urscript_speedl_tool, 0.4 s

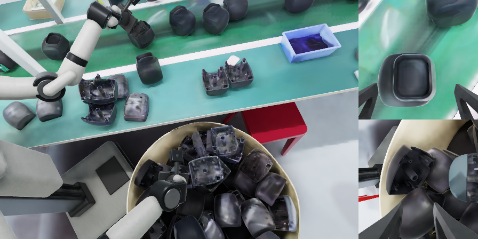R -124 743 85, -46 84 29, 88 48 2, 36. L -241 597 723, 34 75 57, 70 20 -68, 90. Camera 752, -9 92 39, 100 10 0

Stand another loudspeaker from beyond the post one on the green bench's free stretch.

speedl(in_tool([0.000, 0.000, 0.000, 0.00, 0.00, 0.00]), a=5) # right
rq_move(152) # right
speedl(in_tool([-0.007, -0.022, 0.001, 0.09, 0.00, -0.04]), a=5) # left
rq_move(1) # left
